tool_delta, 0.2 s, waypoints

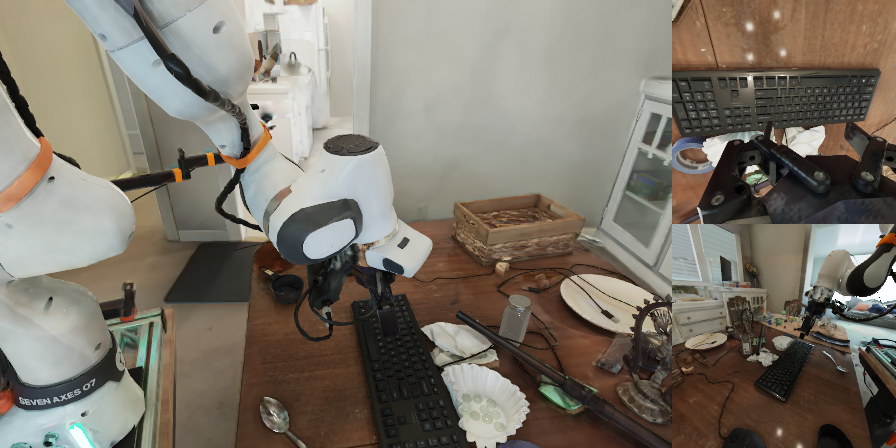R 77 457 520, 18 96 20, -12 -18 98, 85. Camera 617, -1 46 89, 100 2 0

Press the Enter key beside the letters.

R512489500505503500499
